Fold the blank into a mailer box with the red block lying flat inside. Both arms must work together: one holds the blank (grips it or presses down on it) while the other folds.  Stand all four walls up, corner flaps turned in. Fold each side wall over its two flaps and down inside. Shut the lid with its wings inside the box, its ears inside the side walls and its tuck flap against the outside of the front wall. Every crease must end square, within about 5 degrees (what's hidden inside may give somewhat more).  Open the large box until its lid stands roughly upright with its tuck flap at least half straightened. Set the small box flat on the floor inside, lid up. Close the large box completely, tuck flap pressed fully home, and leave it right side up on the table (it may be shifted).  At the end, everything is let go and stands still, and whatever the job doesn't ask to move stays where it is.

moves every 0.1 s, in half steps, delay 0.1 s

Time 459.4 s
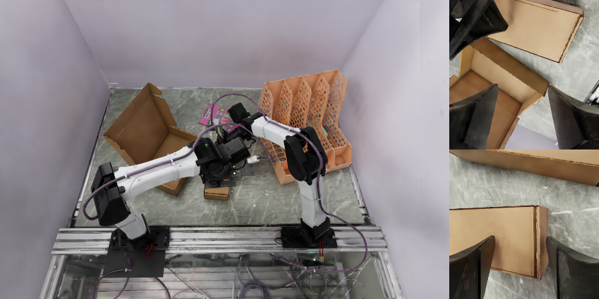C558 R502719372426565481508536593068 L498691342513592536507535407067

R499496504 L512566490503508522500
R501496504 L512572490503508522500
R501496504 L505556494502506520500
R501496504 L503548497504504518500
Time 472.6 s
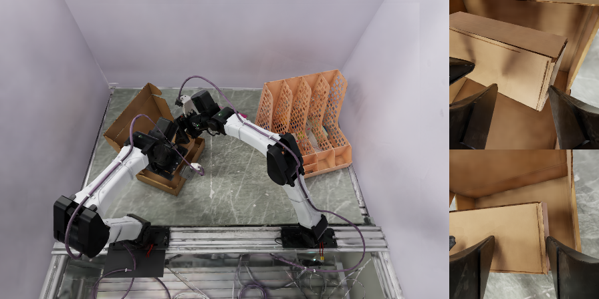C558 R465701387423560519546534582069 L454697358512595530457532415069

R499496492 L508500504
R499496492 L508498504
R499496492 L506498505
R499496492 L506498505
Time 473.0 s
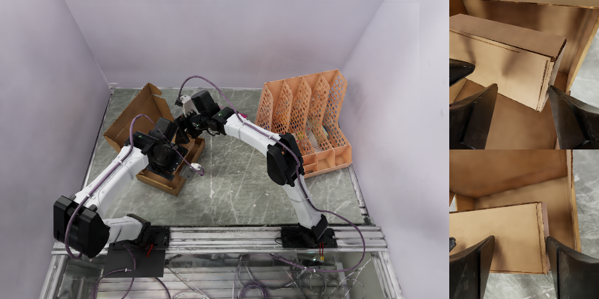C558 R465701387423560519546534582069 L454697358513595529457532415069

R498500492 L506506505
R496502495496494501500 L506514506501496497500
R496512495496492501500 L506528506
R494522495496490499500 L507534508501492497500
R498540492493490498500 L505542509501492497500
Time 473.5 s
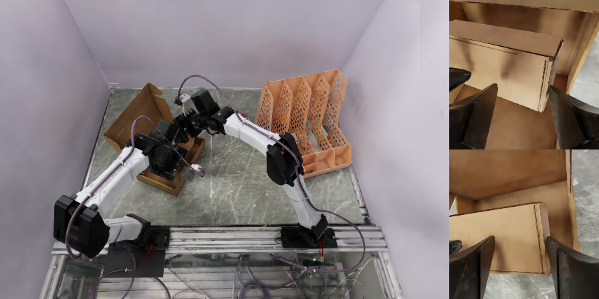C558 R464700388422559519545533583069 L455700358513595529457532415069

R499552490491488499500 L503546510501490497500
R502560487491490499500 L501550508502492499500
R506564486491492499500 L501552508502492499500
R510572484491494497500 L501548508500494500500
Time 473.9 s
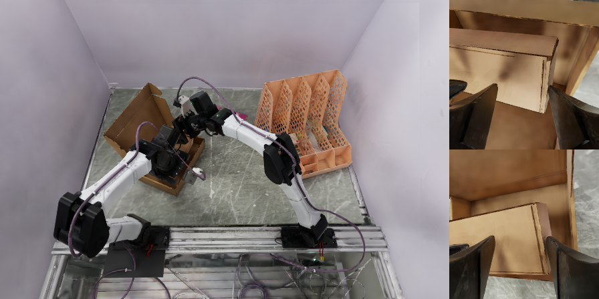C558 R462704389421558518543532584069 L455707358514594530459533415069

R514576483488494495500 L499542509500494500500
R514566483488494495500 L497528509501494502500
R514564483488494495500 L496524508503494501500
R515564483487494493500 L496520508503494501500
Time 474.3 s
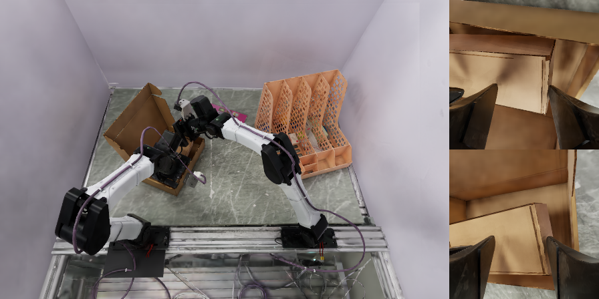C558 R462708389420557519542531585069 L456713358514595529459533415069

R517564480487496492500 L496518508503494501500
R519566479485496492500 L495518506501494502500
R521570479484496490500 L494518506501494502500
R521564479484496490500 L494514506501494502500
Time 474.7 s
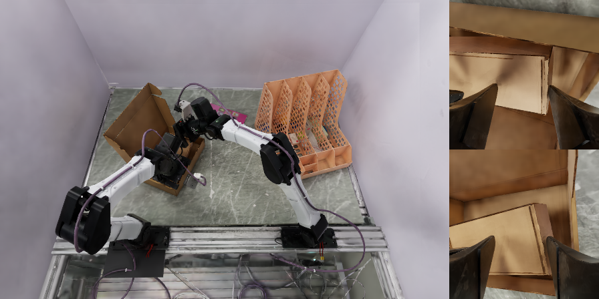C558 R461710389419556519541531586069 L456716358515594530459534415069

R521562479484496490500 L494512506501494502500
R522562478484496490500 L494510506499494503500
R522562478484496490500 L494510506499494503500
R522564476484496488500 L493510504499494503500
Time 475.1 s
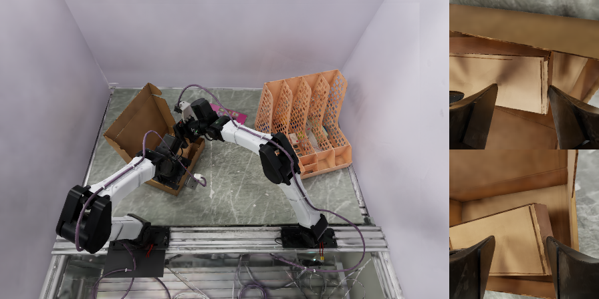C558 R461711390419555519541531586069 L456718358515594530459534415069

R524562476484496488500 L493508504499494503500
R524562476482496489500 L493508504501494502500
R524562476482496489500 L493506504499494503500
R526560475482496489500 L492506502499494503500
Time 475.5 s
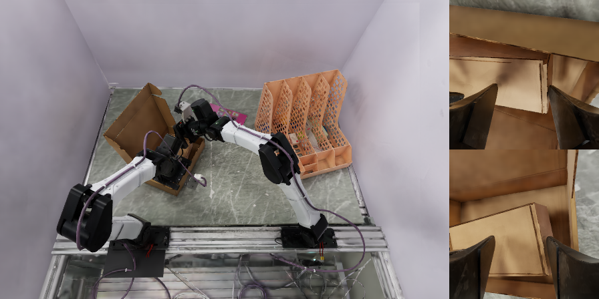C558 R461712390419555519541530586069 L456719358515594530459534415069

R526560475481496487500 L492504502499494503500
R525560473481496487500 L492504502499494503500
R524554476482496489500 L492502502499494503500
R520544477484496490500 L493500504
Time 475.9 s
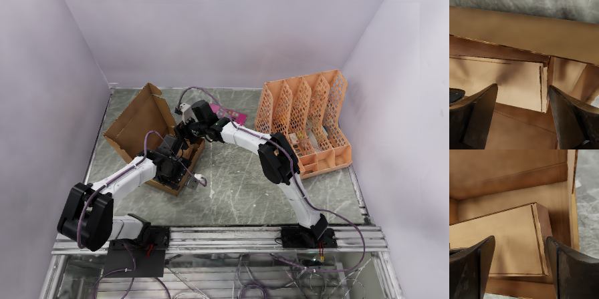C558 R462714389419556519541531586069 L456719358515594529460533415069

R516530478487496492500 L493496504
R513522481487496493500 L495496506
R513518481488496495500 L497494505
R511516482490496495500 L497494505
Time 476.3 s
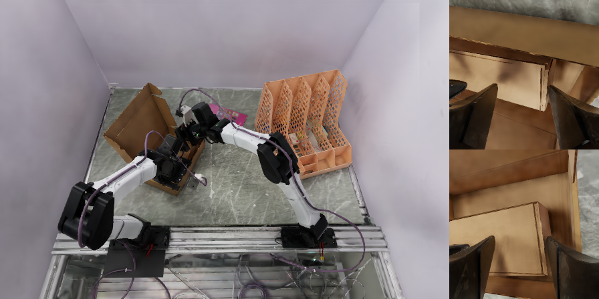C558 R463717389420558518542532585069 L456720358514595529461532414069

R509516482490496495500 L497494505
R509516482490496495500 L497496505
R509514482491496497500 L499494504
R511516488491498497500 L496496499
R512518492491498497500 L494494495
R513518496491498497500 L493496490
R515518500492498496500 L491496486
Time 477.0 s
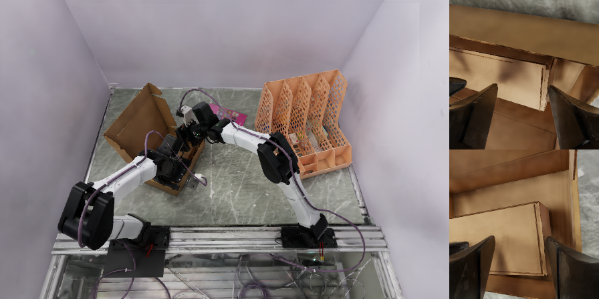C558 R463717389420558517541533585069 L456720358514595529461532414069

R515516501492498496500 L491494484
R514514504494500495500 L491494484
R514504506494500494500 L491486486
R514494506494502494500 L491478486
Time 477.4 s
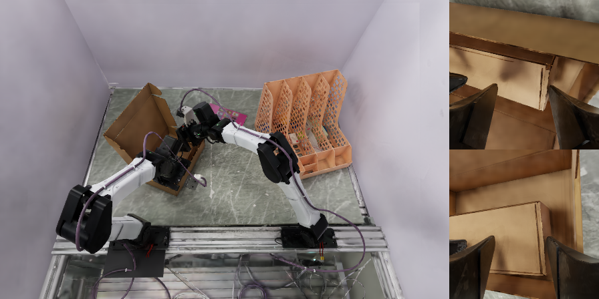C558 R463718388420558514540534585069 L455719358514594531461534414069

R514476506496502493500 L491460486
R513458507496502495500 L491442486
R509442510 L493416490
R506426511 L493402490
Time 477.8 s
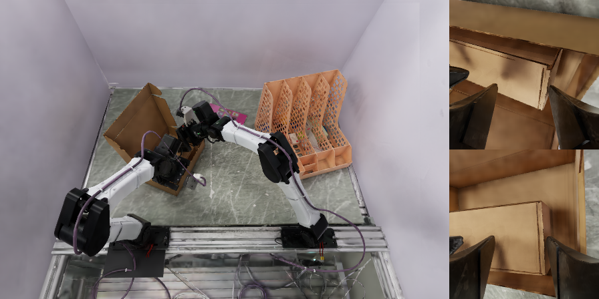C558 R464716387421560512540536584069 L455715357514594531461534414069

R505428509 L494402495501488491500
R503432503 L496412499502478480500
R503444503 L496420501501468470500
R504452505507504502500 L500420506502464461500
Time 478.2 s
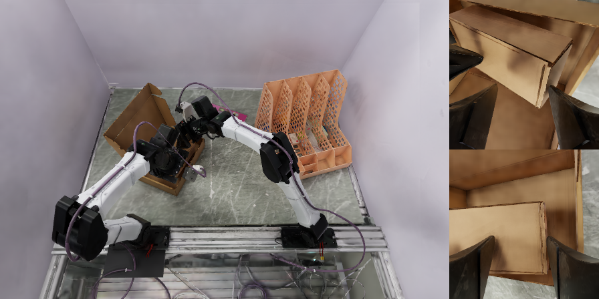C558 R464711387422561511540537584069 L455703358516593534467537413069

R502456508507504502500 L503416510504462459500
R503456510507504502500 L507414510505460456500
R503456510509504501500 L509414510504460455500
R504456520511508503500 L506424500500460454500
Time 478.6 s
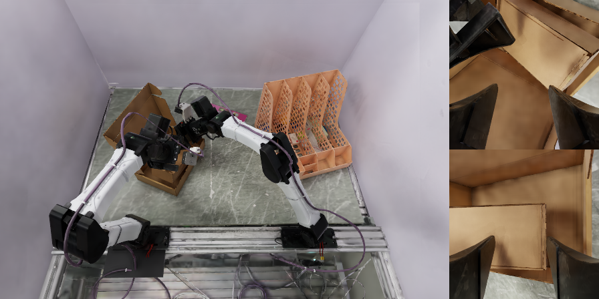C558 R463711384421561506538540583068 L456690364525586544490548413068

R514454544516514503500 L496444482489460457500
R517454553518516503500 L495450477485460459500
R517456553516514503500 L497450476484460457500
R513466542513512502500 L497450476484458457500
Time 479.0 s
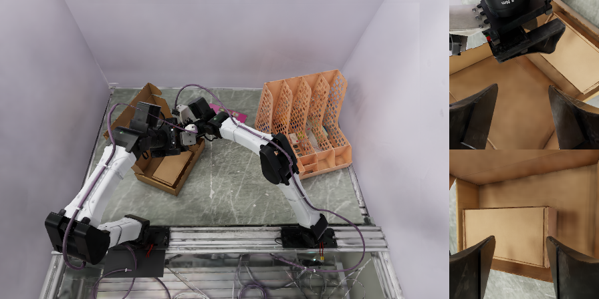C558 R462710381421561505536540584068 L457679369533577555513554417068

R507486523508508499500 L497452476484458455500
R502506506 L497450478486458454500
R497518497 L488452495486460456500
R496518493 L478456511486460456500
